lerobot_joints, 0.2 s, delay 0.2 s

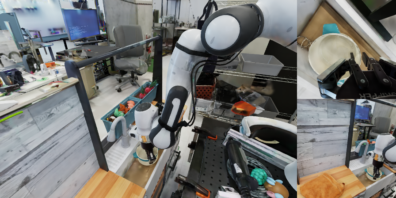R joints -8 67 5 -101 -25 162 -28, 541 -12 -39, -9 -4 -100, -72 69 4, 28. Camera 306 434 644, 41 -75 -52, -88 -48 0
{"j1.pos": -8.4, "j2.pos": 67.4, "j3.pos": 4.8, "j4.pos": -100.7, "j5.pos": -25.0, "j6.pos": 162.4, "j7.pos": -28.3, "grip.pos": 31}

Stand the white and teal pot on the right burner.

{"j1.pos": -8.6, "j2.pos": 67.2, "j3.pos": 4.9, "j4.pos": -101.2, "j5.pos": -25.0, "j6.pos": 162.6, "j7.pos": -28.4, "grip.pos": 31}
